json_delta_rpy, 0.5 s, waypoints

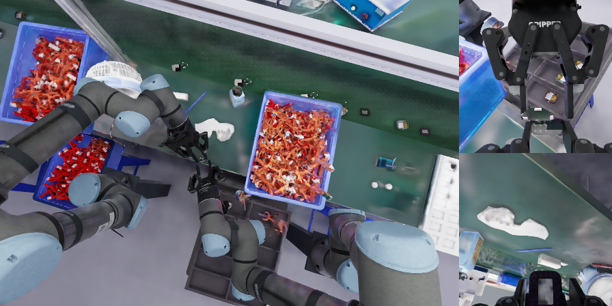R 200 116 160, 72 41 -56, -59 78 -18, 48. L 225 137 172, -47 -53 -71, -58 79 -20, 35. Camera 149 1 1008, 15 4 -99, 29 -96 0

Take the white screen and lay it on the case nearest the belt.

{"right": {"position": {"x": 6.8, "y": 1.8, "z": -5.7}, "rotation": {"roll": -0.1, "pitch": 0.0, "yaw": -0.1}}, "left": {"position": {"x": -0.2, "y": -0.2, "z": 0.1}, "grip": 0.00}}
